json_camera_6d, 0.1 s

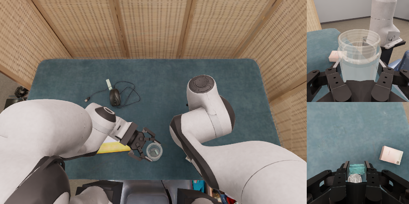R 214 91 742, 25 43 87, -28 89 -36, 29. L 2 215 722, 81 56 15, -50 81 -32, 64. Camera 883, 0 -37 -93
{"right": {"position": [0.214, 0.091, 0.742], "rotation": [0.926, 0.152, -0.345, -0.281, 0.888, -0.364], "gripper": 0.029}, "left": {"position": [0.002, 0.215, 0.722], "rotation": [0.302, -0.189, -0.934, -0.496, 0.806, -0.323], "gripper": 0.064}}

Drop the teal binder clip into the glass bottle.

{"right": {"position": [0.169, 0.104, 0.698], "rotation": [0.995, 0.052, -0.090, -0.082, 0.923, -0.375], "gripper": 0.000}, "left": {"position": [0.002, 0.216, 0.722], "rotation": [0.301, -0.189, -0.935, -0.497, 0.806, -0.322], "gripper": 0.024}}
